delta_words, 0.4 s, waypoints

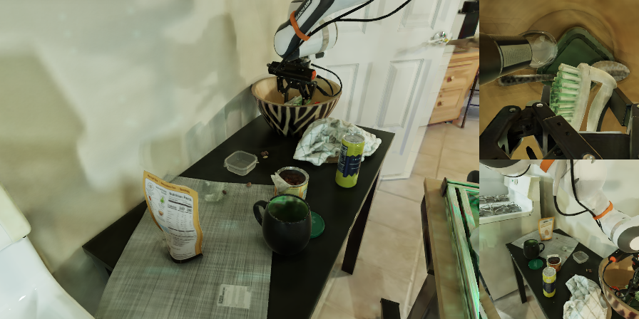R 182 443 1037, 1 99 13, -85 -6 53, 64. Camera 537, -2 55 84, 100 4 0

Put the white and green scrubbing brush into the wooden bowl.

R left 8 down 34 away 18 tipaway 2 tipleft 1 close 40
